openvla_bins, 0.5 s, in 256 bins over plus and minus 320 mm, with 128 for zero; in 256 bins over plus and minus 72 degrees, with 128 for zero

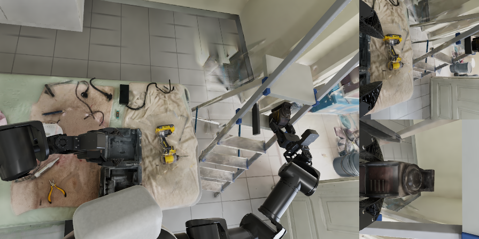R 494 3 1098, -2 -69 72, 96 19 21, 57. L -208 104 807, 57 14 81, 6 98 -21, 76. Camera 1239, 27 -34 -90

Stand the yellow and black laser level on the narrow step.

126 130 133 128 128 128 208 128 128 128 128 128 128 211
